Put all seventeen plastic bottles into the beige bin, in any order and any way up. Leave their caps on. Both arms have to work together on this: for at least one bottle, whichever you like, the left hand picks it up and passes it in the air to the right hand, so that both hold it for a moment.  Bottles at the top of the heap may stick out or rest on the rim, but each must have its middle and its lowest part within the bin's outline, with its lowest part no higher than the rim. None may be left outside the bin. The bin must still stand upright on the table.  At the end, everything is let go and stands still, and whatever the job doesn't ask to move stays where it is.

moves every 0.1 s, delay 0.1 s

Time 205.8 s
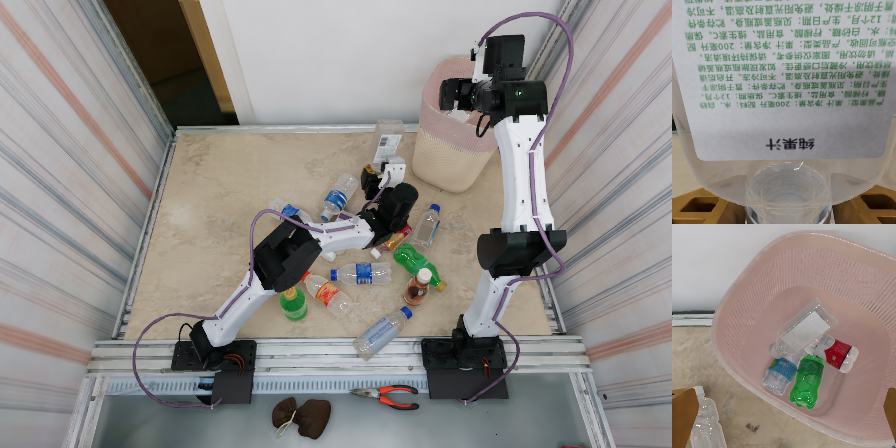C560 R569646422507563577600495495092 L523695410480504598597518519038

R469481477512496508500 L500502500
R468487477511497509500
R466495478508496509500
R465497478508496509500
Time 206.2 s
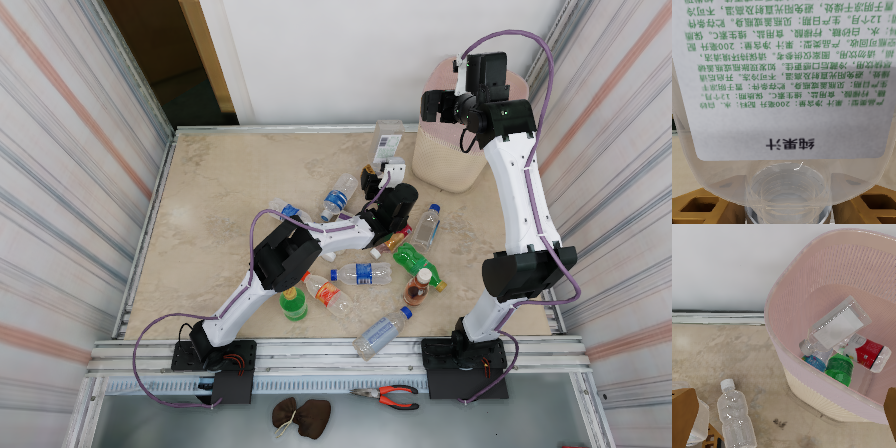C560 R557646415499559581600500501092 L523695410480504598597518519038

R467498478509497509500
R469498478509498509500
R469496478509498509500
R471495480510498510500
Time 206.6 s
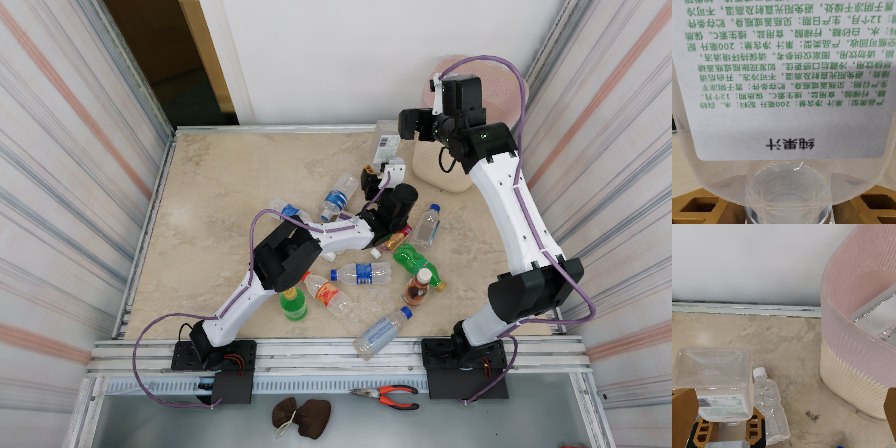C560 R545651408490557582599505508092 L523696410481504598597518518038

R473497480509498510500
R482494485508499508500
R488495490506500507500
R492497493504501506500
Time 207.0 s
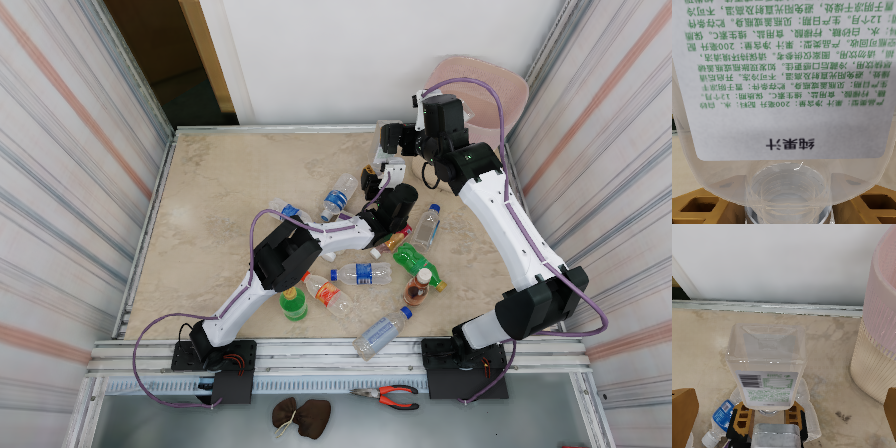C560 R534654404482553583598511514092 L523696410481504598597518518038

R493502492503500505500
R494502491502500504500
R496501491502500504500
R497497492502501504500
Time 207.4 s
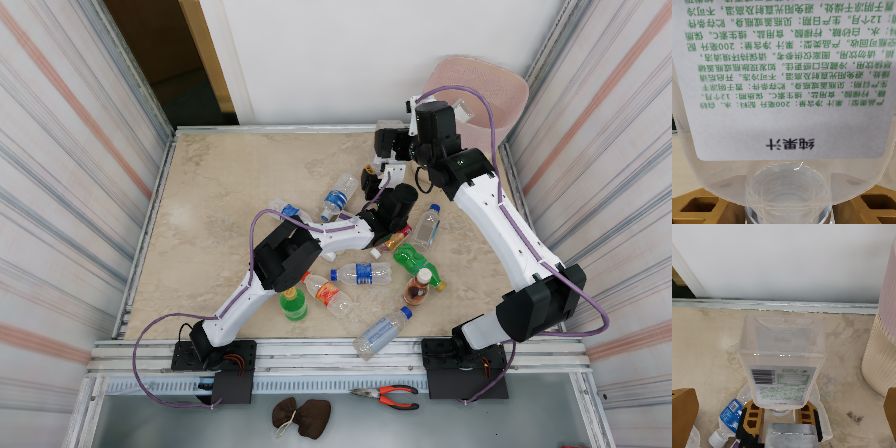C560 R532658403481553582598512515092 L523696410481504598597518518038

R497497492503501503500
R497497492502500503500
R497499491502500503500
R499498492502501503500
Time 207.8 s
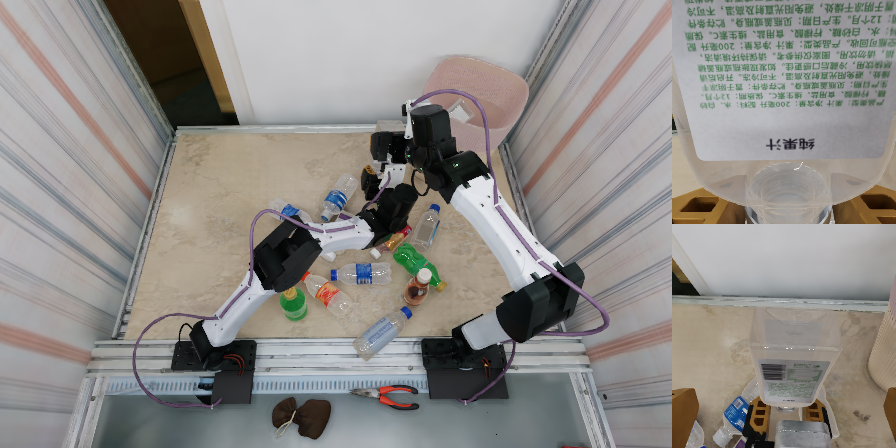C560 R530659403480554582598513516092 L523696410481505598597518518038

R500497492502501503500
R502494493502501503500
R503492493503501503500
R503492493503501503500
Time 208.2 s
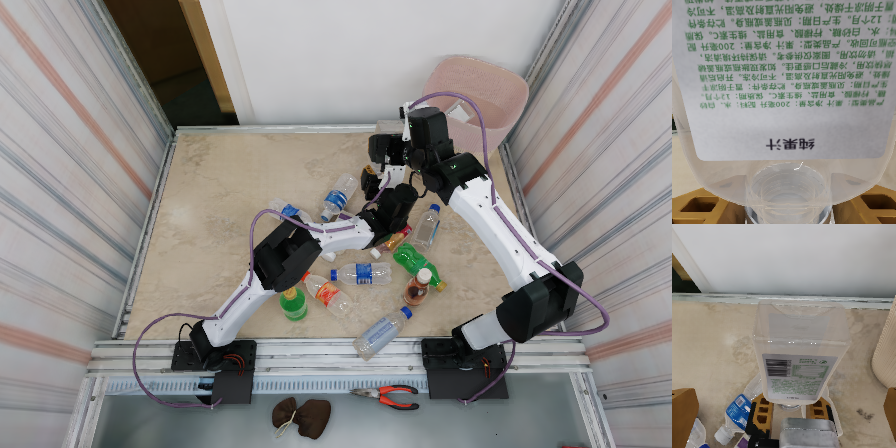C560 R529660402479554582598513516092 L523696410481505598597518518038

R503492493503501503500
R504492493502501503500
R503492494502501502500
R502494497
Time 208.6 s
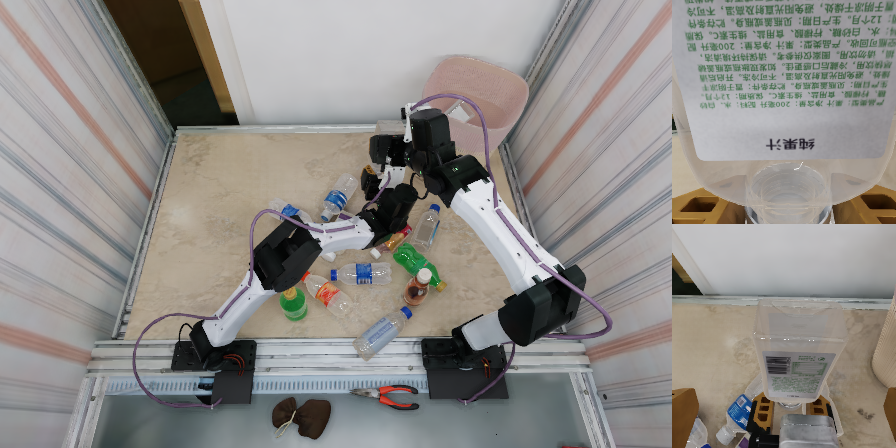C560 R529659401479553582598514516092 L523696410481505598597518518038

hold
R500503500
R500504500
R500502501
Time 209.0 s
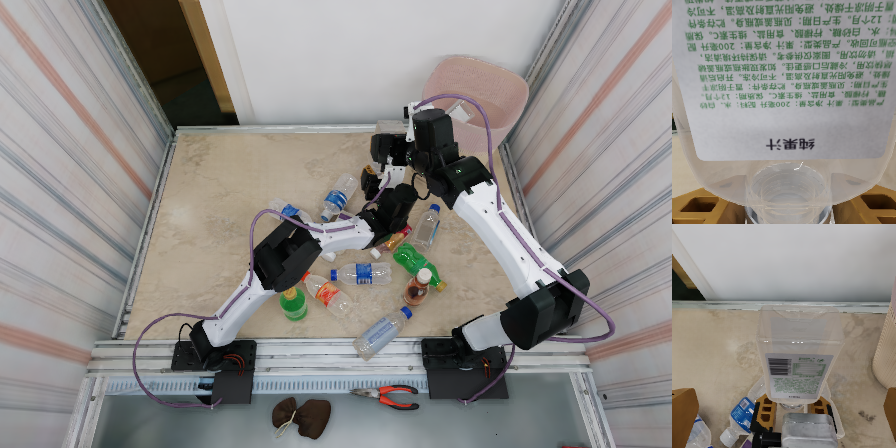C560 R530658401479551583598515516092 L523696410481505598597518518038

hold
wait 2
R498499512506501502500
R496498524512501505500
R495506529511501504500
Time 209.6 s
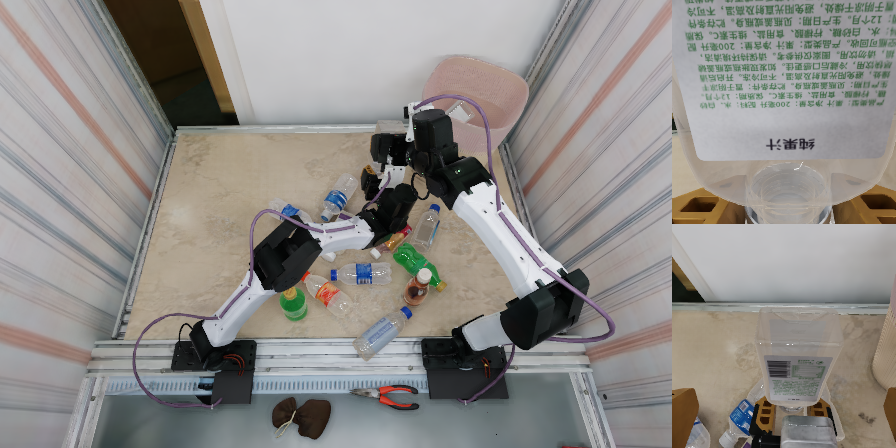C560 R529658402478549584597516516092 L523696410481505598597518518038

R496512530508501502500
R497509524505501501500
R498513523
R499513521501500499500
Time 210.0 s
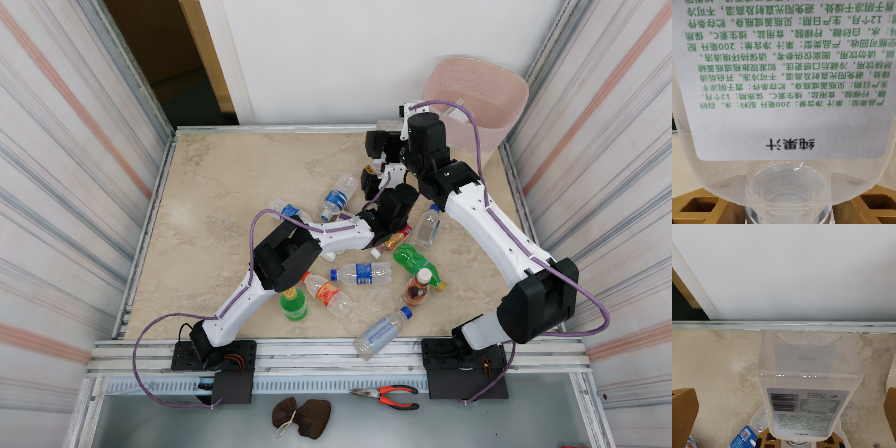C560 R527660408477542588597518517092 L523696410481505598597518518038

R499513519
R500514518
R499511517
R499509516499499498500
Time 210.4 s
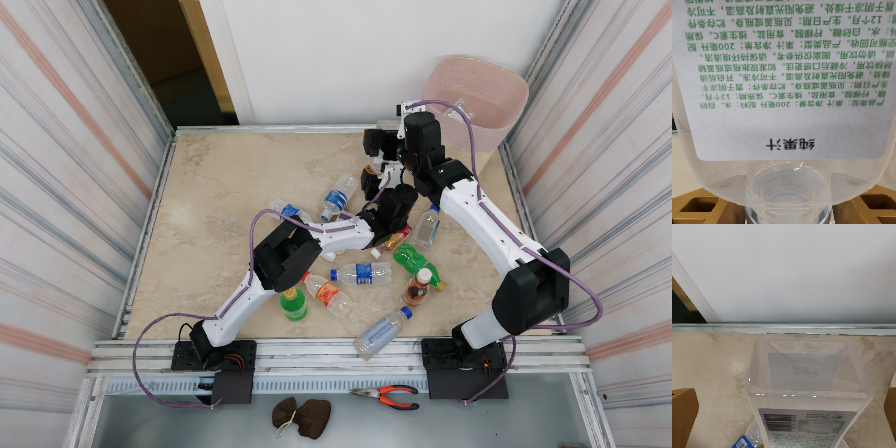C560 R526663411478542588597518516092 L523696410481505598597518518038

R499507514
R499505514
R499501514
R499500515
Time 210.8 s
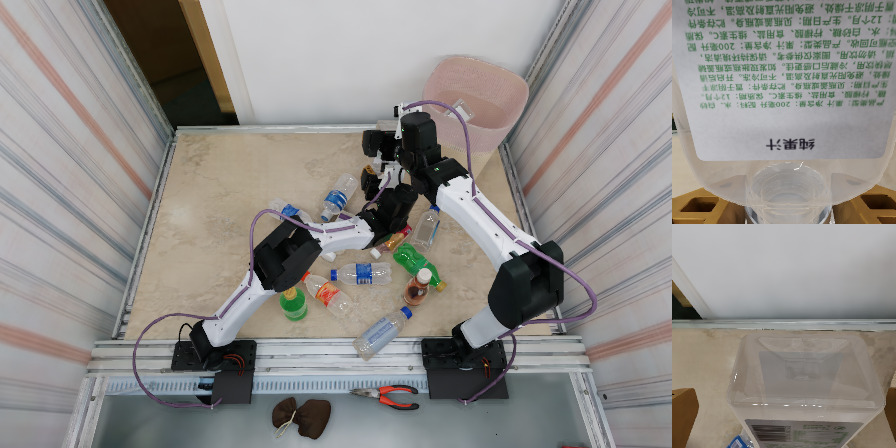C560 R526666413479544587597518515092 L523696410481505598597518518038

R499499514
R499498511501499499495
R499496510501498499495
R499496509501498499492
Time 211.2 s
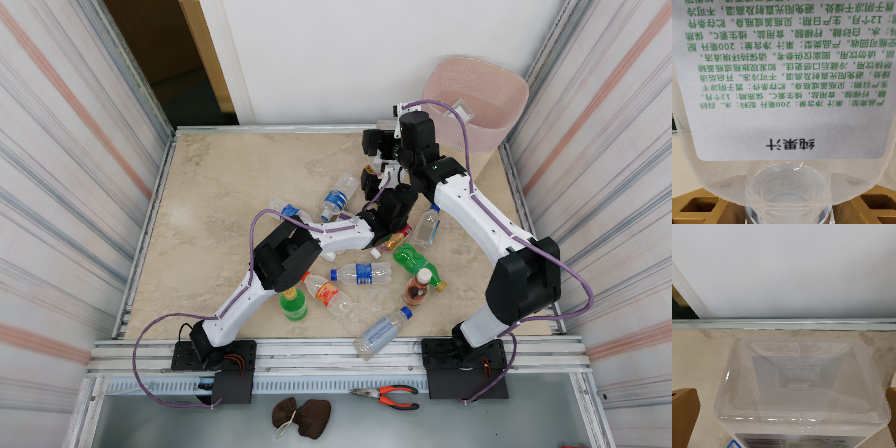C560 R526667415479544587597517515089 L523696410481505598597518518038

R499497508501498499492
R499499508500498499492
R500500506500499499492
R499500503500499500492
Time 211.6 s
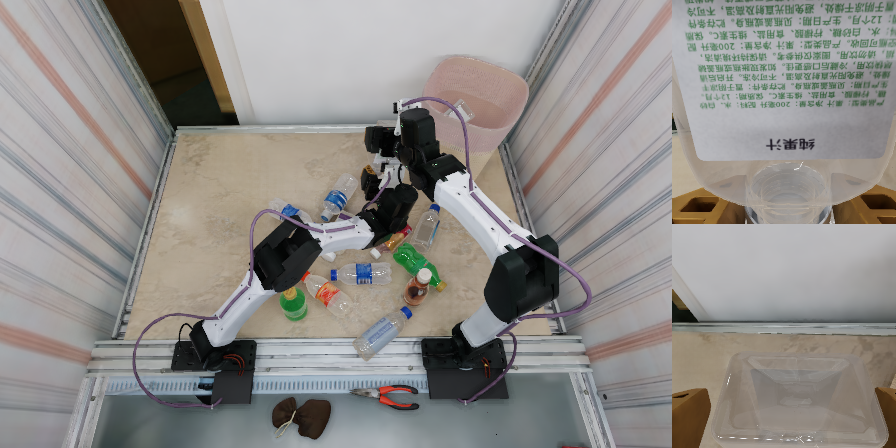C560 R526666417480544588598517514078 L523696410481505598597518518038

R498500500500498500492
R498500500500499500492
R499500500500499500492
R498500500500499500492
